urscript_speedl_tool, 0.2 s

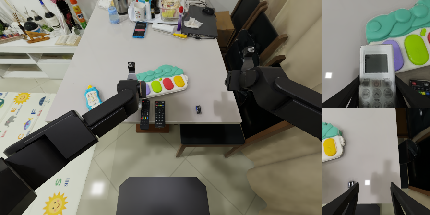R 284 431 363, 0 81 58, 100 0 0, 50. L -110 528 391, -4 83 56, 100 1 6, 52. Base. Camera 611, 1 87 50, 100 -1 0

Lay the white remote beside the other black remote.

speedl(in_tool([0.000, 0.000, 0.000, 0.00, 0.00, 0.00]), a=5) # right
rq_move(123) # right
speedl(in_tool([-0.082, 0.251, -0.062, -0.07, 0.01, 0.06]), a=5) # left
rq_move(228) # left
set_base([0.000, 0.000, 0.00])
